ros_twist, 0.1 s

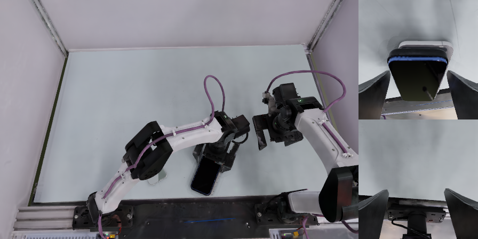R 218 -279 112, 18 3 -98, 15 -99 0, 88. L 179 -69 27, 3 1 -100, -41 -91 -2, 88. Camera -158 31 972, 48 1 -87, -1 -100 -2

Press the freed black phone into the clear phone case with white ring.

right_twist: {linear: {x: 0.000, y: 0.000, z: 0.000}, angular: {x: 0.00, y: 0.00, z: 0.00}}
right_gripper: {position: 0.088}
left_twist: {linear: {x: 0.007, y: -0.010, z: 0.020}, angular: {x: 0.00, y: 0.00, z: 0.00}}
left_gripper: {position: 0.088}
